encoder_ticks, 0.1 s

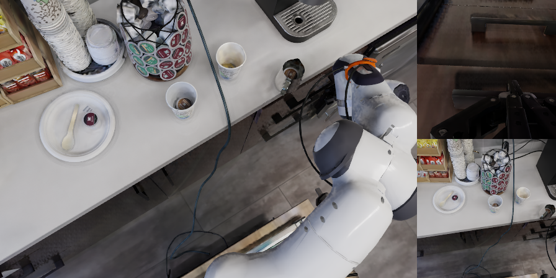R joints -70 62 12 -88 44 156 -109, 393 -589 -115, 48 2 -88, -6 100 -2, 0. Camera 163 25 1086, 23 -13 -96, -49 -87 0
1250,2756,2183,1047,2548,3817,806,0

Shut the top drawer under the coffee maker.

1280,2767,2162,1074,2533,3803,859,0
